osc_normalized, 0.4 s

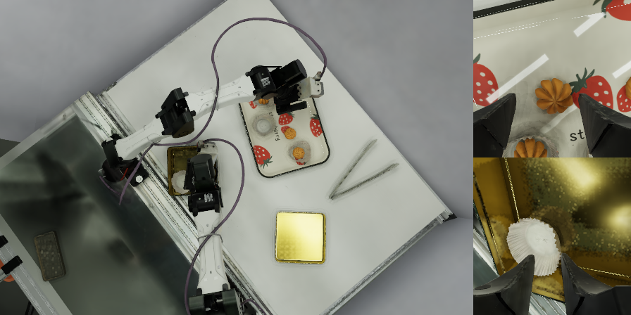R 152 98 63, -6 53 -85, 68 -60 -43, 28. L 586 100 40, 48 -34 -81, -56 -83 2, 61. Camera 268 -4 957, 5 7 -100, 78 -63 0

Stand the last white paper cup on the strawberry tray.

[0.000, 0.000, -0.032, -0.002, 0.004, -0.003, 0.35, -0.005, 0.001, -0.073, 0.008, 0.020, 0.002, -0.49]
